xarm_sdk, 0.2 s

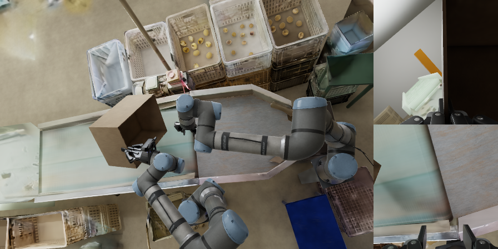R 374 250 295, -17 25 -96, -44 -89 -15, 48. L 381 577 400, 55 83 3, 63 -40 -67, 5. Camera -1 -4 1607, 30 18 -94, -27 -93 -27
right.set_servo_cartesian([373.8, 249.9, 295.3, -171.0, 14.7, -23.9])
right.set_gripper_position(470)
left.set_servo_cartesian([380.8, 576.7, 400.1, -87.8, -47.8, -35.2])
left.set_gripper_position(53)

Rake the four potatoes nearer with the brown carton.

right.set_servo_cartesian([373.9, 250.0, 295.4, -171.0, 14.7, -23.9])
left.set_servo_cartesian([342.9, 553.9, 368.8, -118.9, -62.9, -6.4])
left.set_gripper_position(0)
